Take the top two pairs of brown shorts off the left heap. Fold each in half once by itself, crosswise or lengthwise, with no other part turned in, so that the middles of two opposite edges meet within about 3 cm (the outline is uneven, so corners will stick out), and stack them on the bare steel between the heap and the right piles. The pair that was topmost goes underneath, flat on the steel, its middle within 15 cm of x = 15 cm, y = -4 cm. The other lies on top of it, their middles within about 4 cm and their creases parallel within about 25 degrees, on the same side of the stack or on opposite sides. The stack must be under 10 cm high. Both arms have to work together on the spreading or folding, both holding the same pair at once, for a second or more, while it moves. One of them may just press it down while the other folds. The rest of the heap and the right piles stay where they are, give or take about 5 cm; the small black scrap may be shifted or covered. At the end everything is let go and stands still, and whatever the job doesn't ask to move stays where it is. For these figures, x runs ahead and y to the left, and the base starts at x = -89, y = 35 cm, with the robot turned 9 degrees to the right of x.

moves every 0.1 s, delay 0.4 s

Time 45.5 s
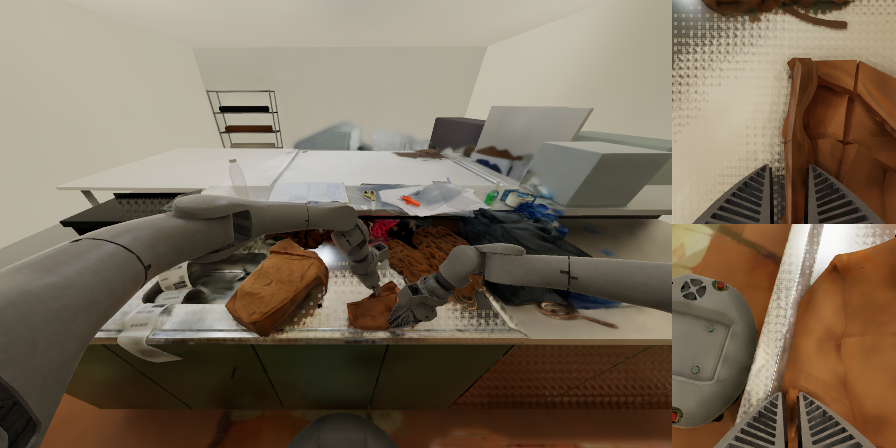C533 R542659340457590503476485596009e625551270 L534650370530593520555500416024e443532321 E500533

L500503499
L500502499
L500502500
L499502500
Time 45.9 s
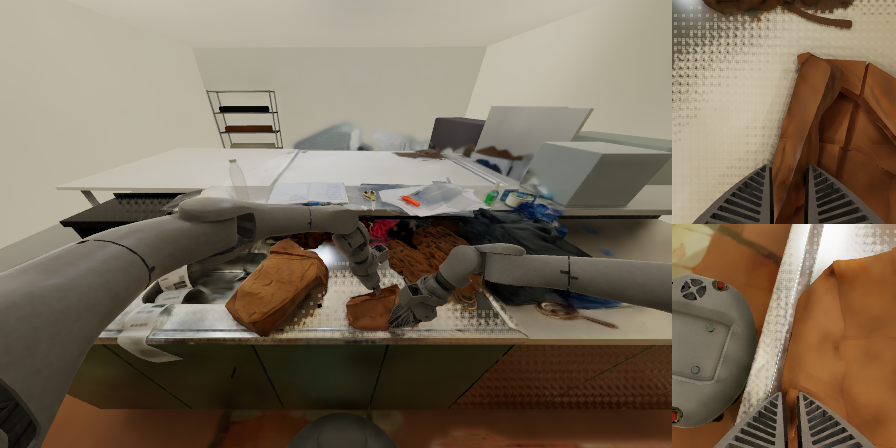C533 R542659340457590503476485596009e625551270 L535653372530593520555501416024e444533321 E500533

hold
hold
L500501499500500500476
L500501499500500500476
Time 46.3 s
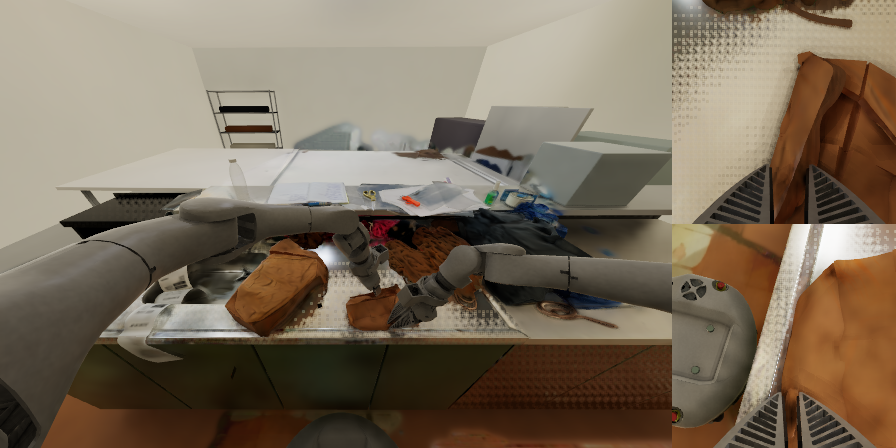C533 R542659340457590503476485596009e625551270 L535653372530593520555501416024e445533321 E500533

L500500500500500500493
hold
hold
hold
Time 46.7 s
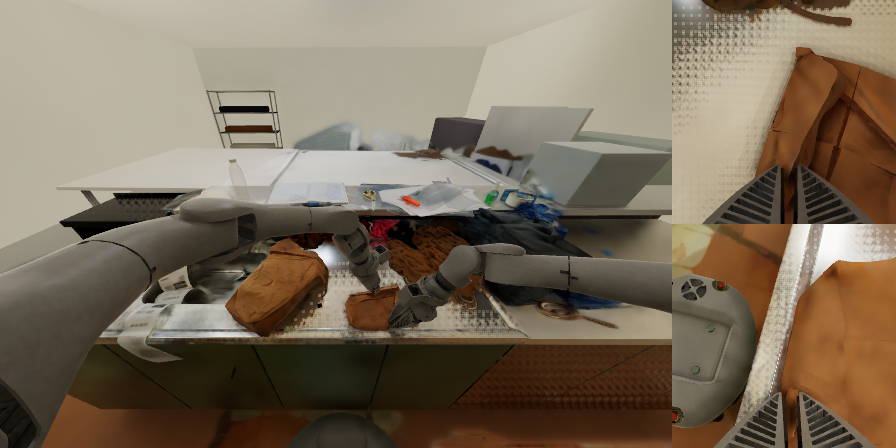C533 R542659340457590503476485596009e625551270 L535653371530593520555501416004e445533321 E500533

hold
hold
hold
hold
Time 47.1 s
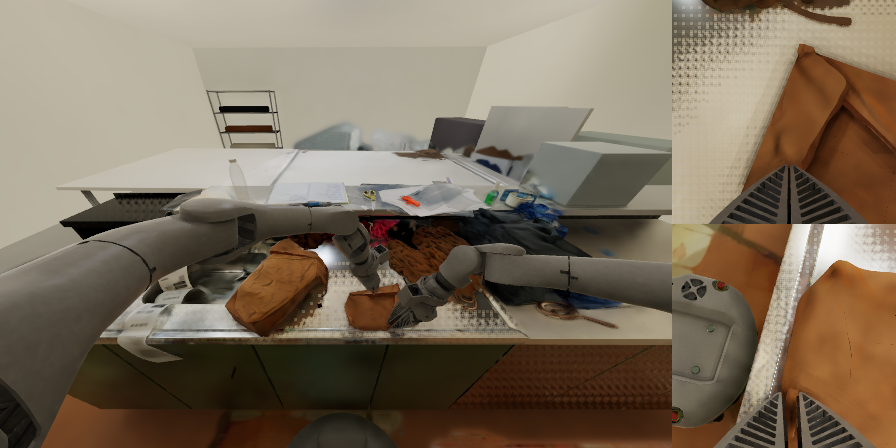C533 R542659340457590503476485596009e625551270 L535653371530593520555501416000e445533321 E500533

L500499500499505500514
L501498500497510499509
L501496502497513499518
L503494503497514499512
L505494504498512498512
L506496504499510498507
L505500502499507499506
L505502502500505500500
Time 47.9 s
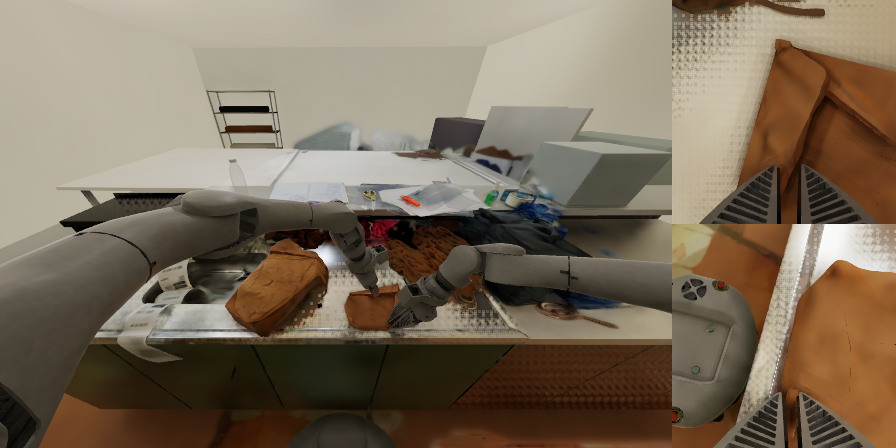C533 R542659340457590503476485596009e625551270 L535653369533594510541496409016e447529321 E500533

L503504502
L502505501
L501505501
L500505501
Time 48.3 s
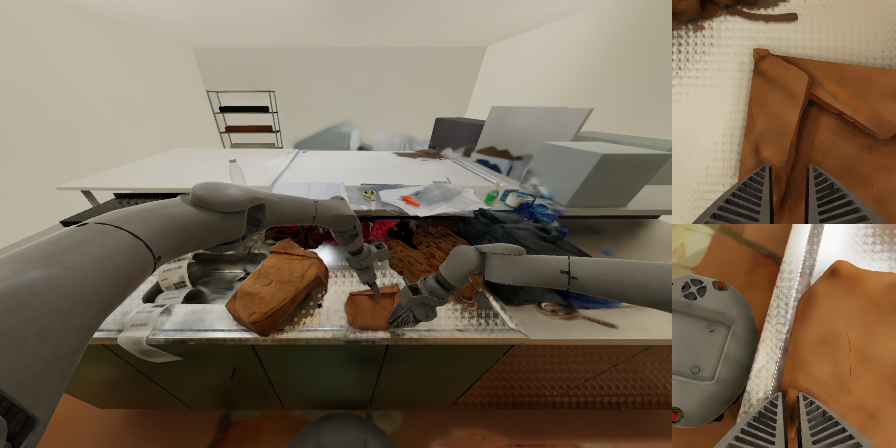C533 R542659340457590503476485596009e625551270 L537653369536593503529492405025e452527321 E500533

L500503502
L500502501
hold
hold
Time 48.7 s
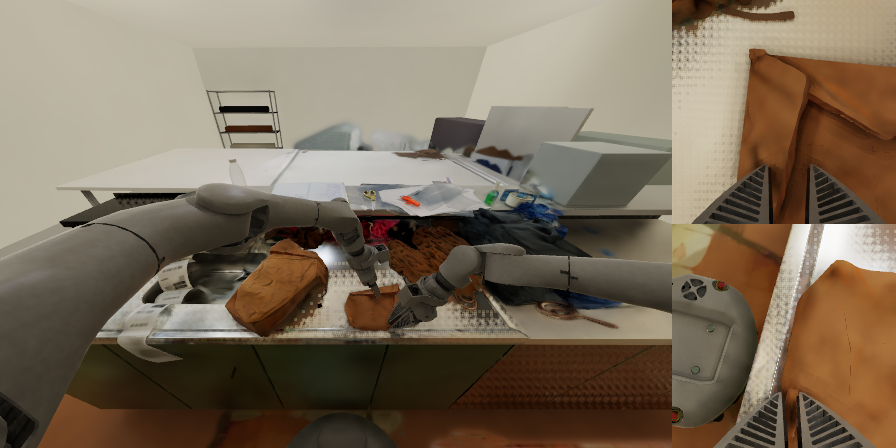C533 R542659340457590503476485596009e625551270 L538654369536593503527493404025e453528321 E500533

hold
L500502501
L500502501
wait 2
L500502500
L500502500
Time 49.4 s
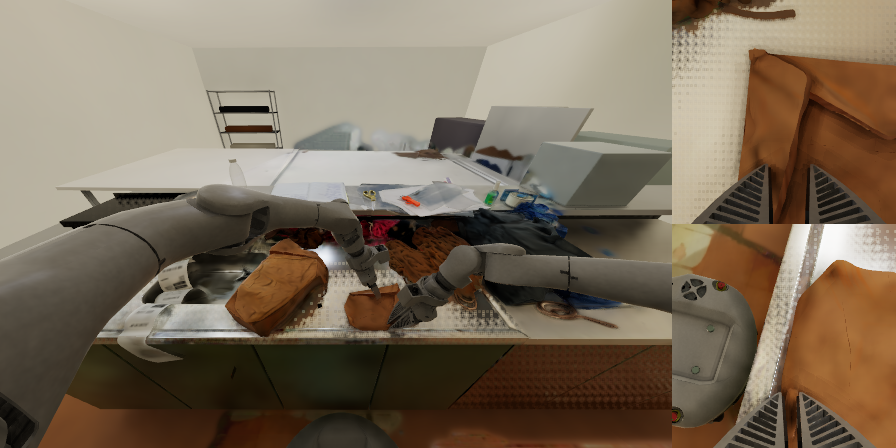C533 R542659340457590503476485596009e625551270 L538655370536593503527493404026e454528321 E500533

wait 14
L500500500500500500475
L500500500500500500475
L502500496499500500492
L502500495
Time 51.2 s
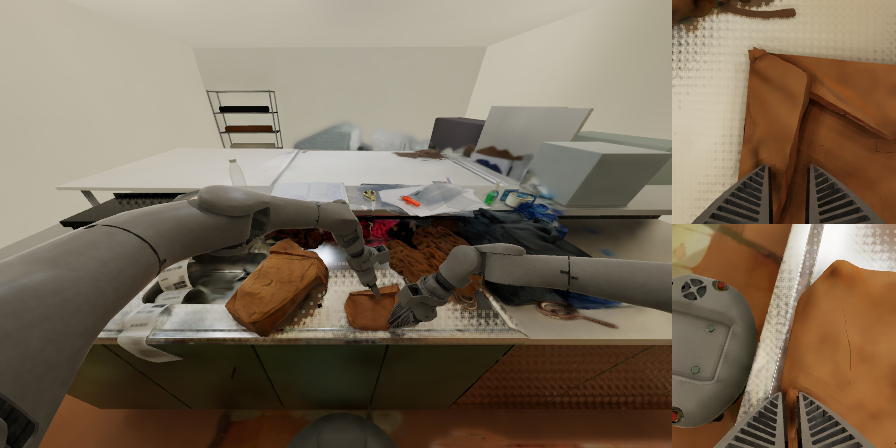C533 R542659340457590503476485596009e625551270 L538655370536593503527493404026e454529321 E500533

L501500496
L501500496
L501500496
L501500496
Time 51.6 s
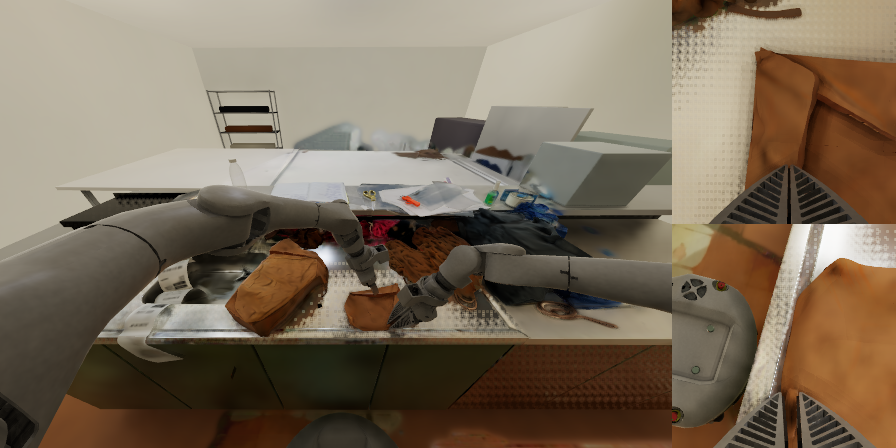C533 R542659340457590503476485596009e625551270 L537655371535593505527494404000e454528321 E500533

L501500496
L501500496
L501500496
L501500496
L501500496
L501500496
L501497496499500499514
L501495496499500499507
L501494498499500500507
L501494500
L501495499506500501509
L501496499512499502509
L500498496516500503513
L500499495518500504510
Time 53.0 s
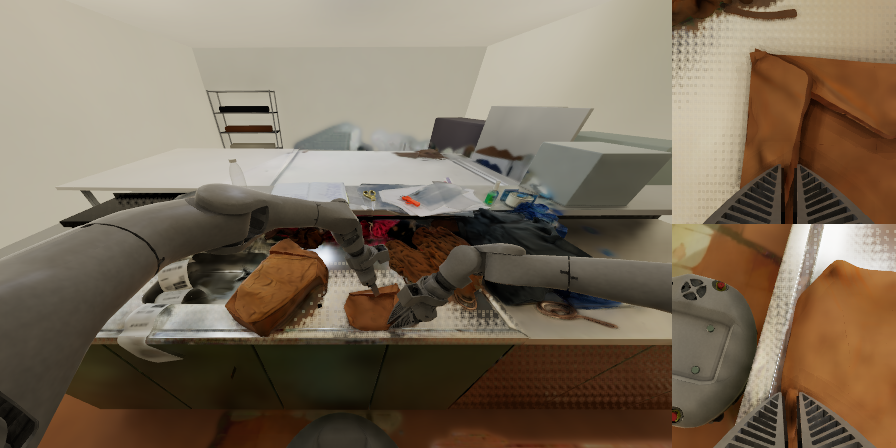C533 R542659340457590503476485596009e625551270 L537654370535593504527494404007e452528321 E500533

L500500493514500503509
L500501493510500502506
L500501495505500501500
L501501495e498507500
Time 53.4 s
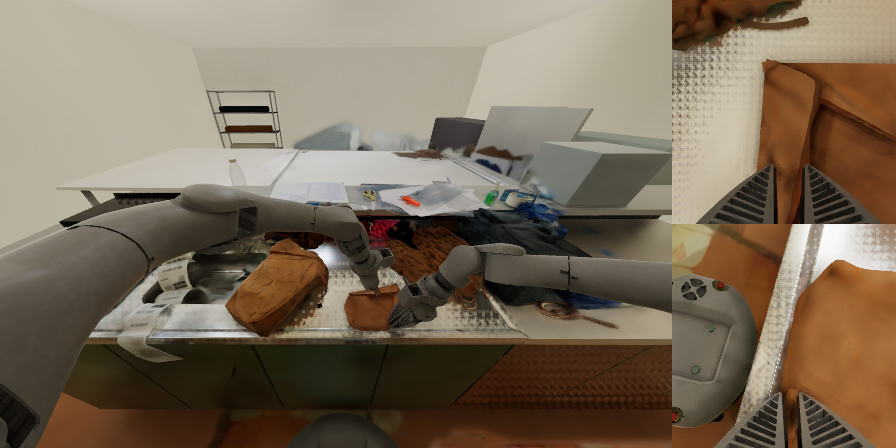C533 R542659340457590503476485596009e625551270 L538653372532592524528515405020e447528321 E500533

hold
L498501498
hold
hold
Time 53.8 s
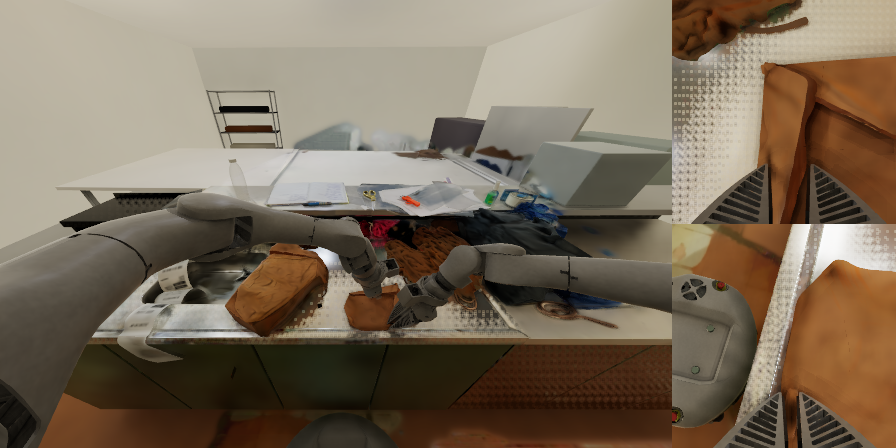C533 R542659340457590503476485596009e625551270 L538653370529589535527528408026e445532321 E500533

hold
hold
hold
hold
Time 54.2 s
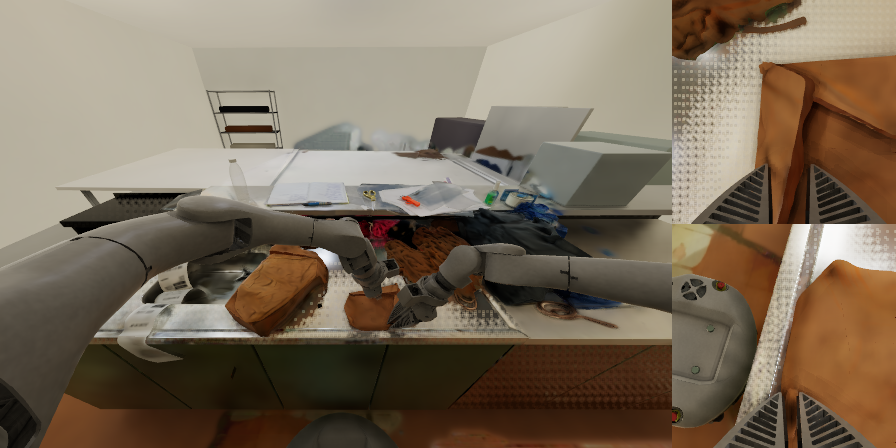C533 R542659340457590503476485596009e625551270 L538653370529589535527528408026e444533321 E500533

hold
L500503500
L500505501
L501507501
L502508501
L501508500
L501506500
L501504500
L502502500
hold
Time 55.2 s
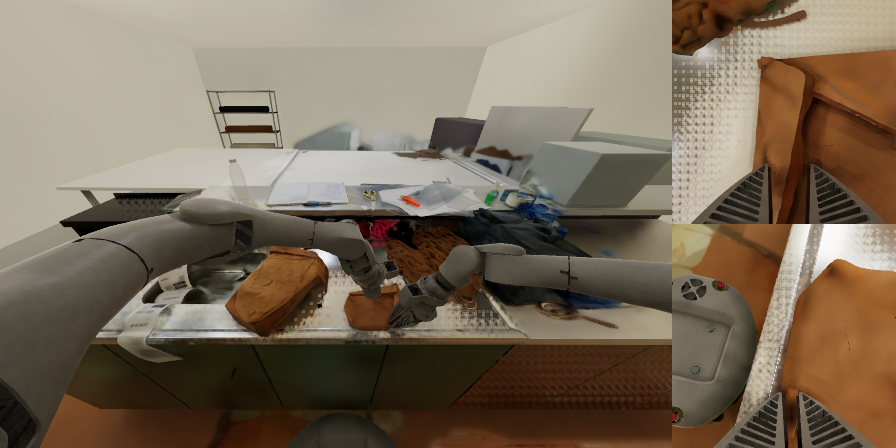C533 R542659340457590503476485596009e625551270 L537655370529589535527528408026e444534321 E500533

hold
hold
hold
L500502501
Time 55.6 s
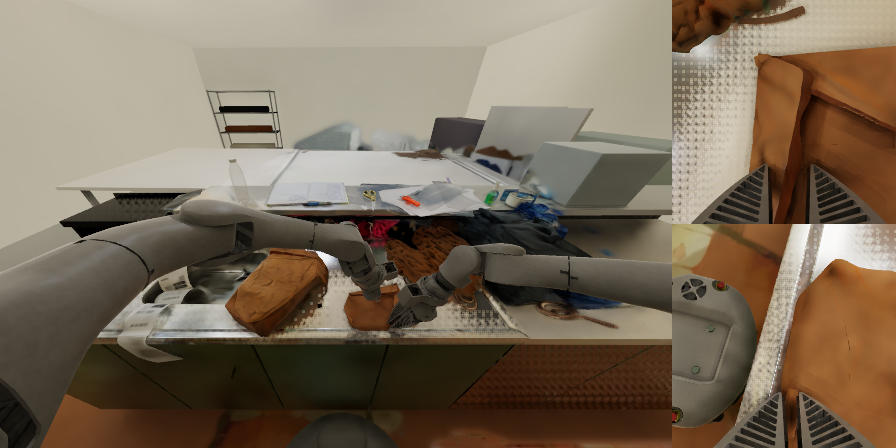C533 R542659340457590503476485596009e625551270 L538656370529589535527527408026e445534321 E500533

hold
hold
hold
L499502500
hold
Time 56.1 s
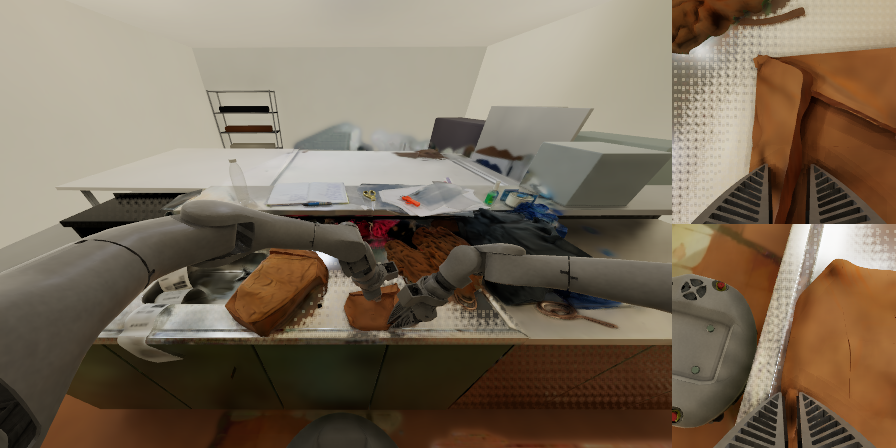C533 R542659340457590503476485596009e625551270 L538656370529589535527527408026e445534321 E500533

hold
hold
hold
L500501500
hold
L500500500
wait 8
L500500500500500500474
L500500500500500500474
L500501497499500500488
L500501497499500500489
L500501498499500500489
L500501498
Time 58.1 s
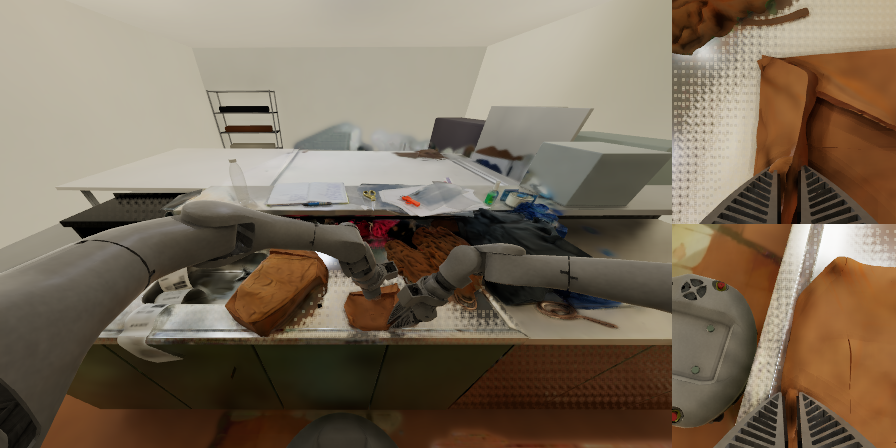C533 R542659340457590503476485596009e625551270 L538656371529589536527528408012e445535321 E500533

L500501498
L500501498
L500501498
L500501498
L500501498
L500501498
L500501498
hold
L500496498498500500490
L500492499496499499490
L500488500494498499490
L499486502494498498490
L499485508495498498490
L497485513495498498490
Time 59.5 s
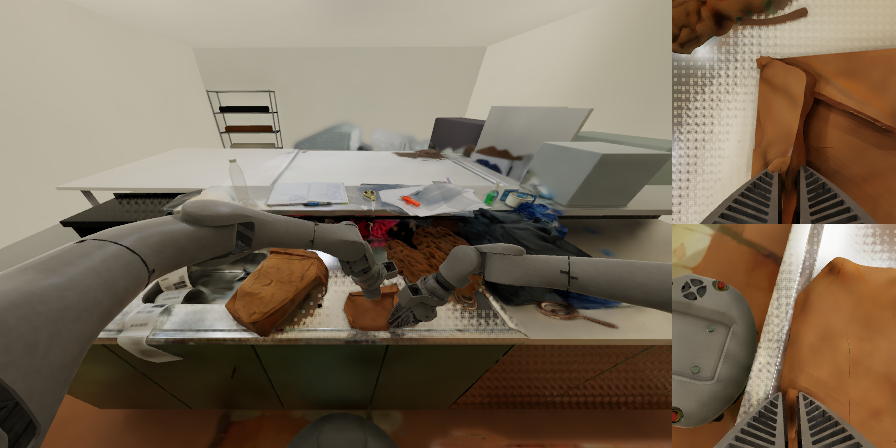C533 R542659340457590503476485596009e625551270 L538656370530589534527526408011e445534321 E500533

L497488517495498499490
L497490520495498499490
L496492522496498499490
L496493525497497498491
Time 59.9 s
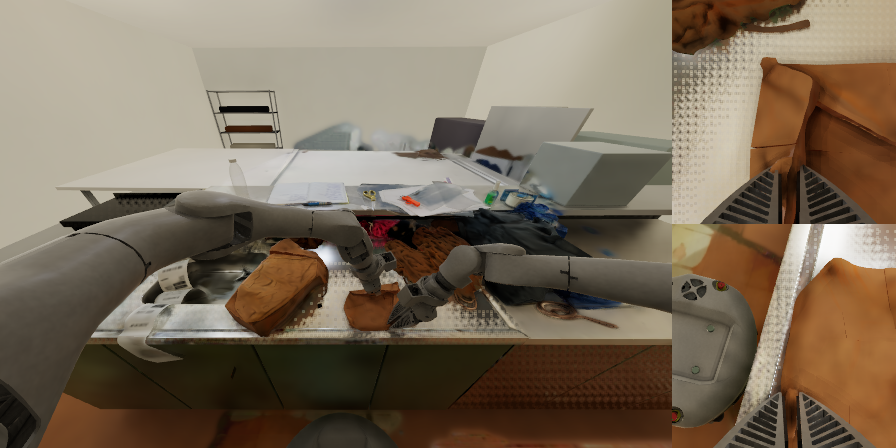C533 R542659340457590503476485596009e625551270 L538651371531591526530517406011e445530321 E500533

L495495529498497498491
R501501497 L494498532499497499491
R501501496 L494501531499497499491
R501501496 L496503525497498499492
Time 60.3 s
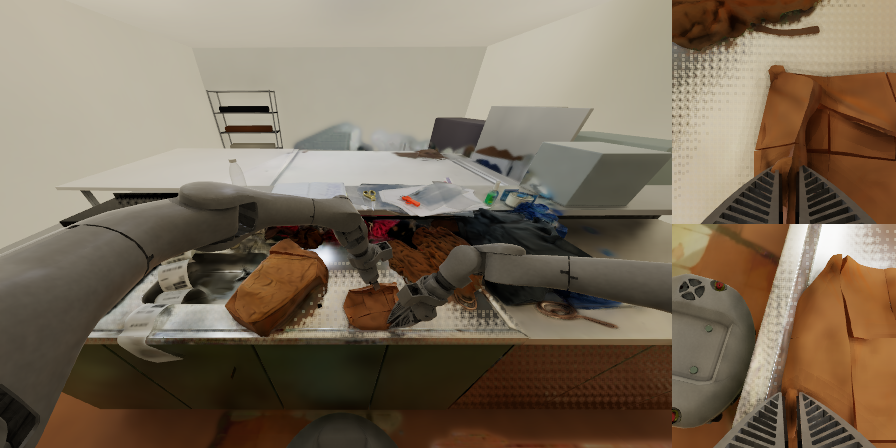C533 R542658341457590504477485596009e625551270 L537649374533593517532505406010e448526321 E500533

R501502496 L497508521496498498493
R500501498 L500512515495498498500e530516493
L501511510496499499500
L503509503497499499500
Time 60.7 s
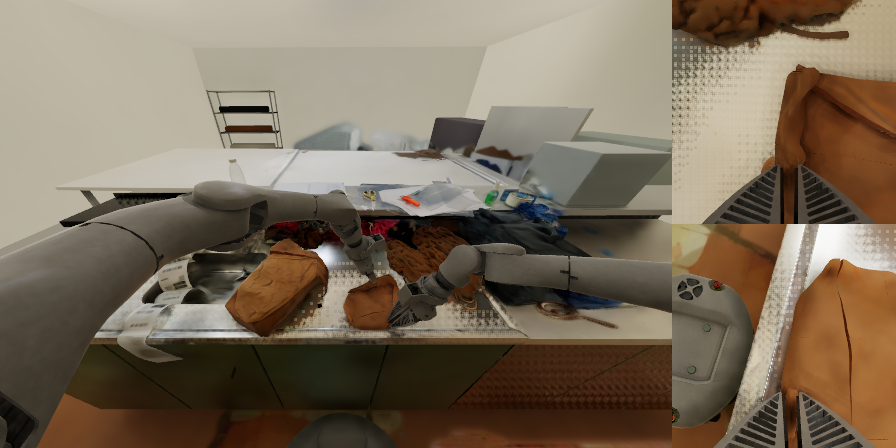C533 R542658341457590504477484596008e625551270 L535650382535593512536499407004e454527321 E500533

L500500500
L500500500
L499500502
L500500503
